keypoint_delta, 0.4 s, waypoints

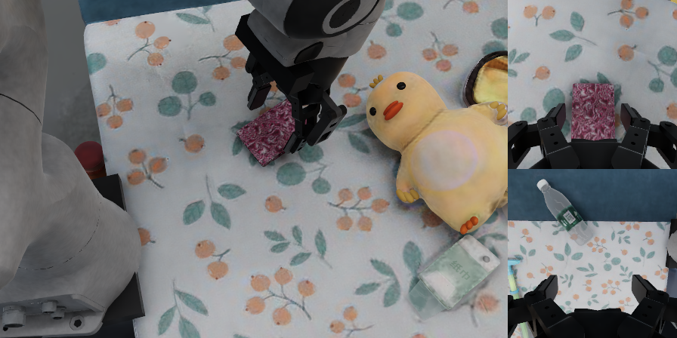R 229 452 -204, 1 100 1, -98 1 -22, 85. L 19 734 373, -31 92 -23, -59 0 81, 65. Camera 769, -1 92 39, 100 1 0

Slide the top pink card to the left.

L501520500496499503502499496
